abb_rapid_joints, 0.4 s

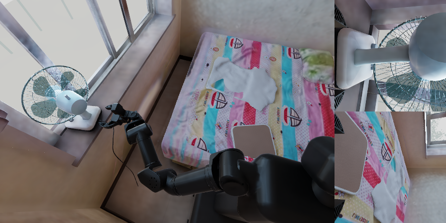R joints -4 -78 72 -108 -39 -41 -14, 314 -219 196, 75 61 -26, 63 -78 -1, 94. L joints 24 44 52 -83 60 10 58, 140 934 370, -12 98 -19, 99 13 5, 94. Camera -152 385 1164, 47 20 -86, 32 -95 -4
T_ROB_R: MoveAbsJ [-3.8,-78.3,71.8,-108.4,-38.5,-40.6,-14.1], vmax, fine, tool0;
T_ROB_R: g_MoveTo 94.4;
T_ROB_L: MoveAbsJ [24.2,44.3,52.2,-83.2,60.4,9.5,58.0], vmax, fine, tool0;
T_ROB_L: g_MoveTo 93.9;

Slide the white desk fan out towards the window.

T_ROB_R: g_MoveTo 94.2;
T_ROB_L: MoveAbsJ [24.0,42.2,53.2,-87.0,59.2,11.6,59.4], vmax, fine, tool0;
T_ROB_L: g_MoveTo 94.4;
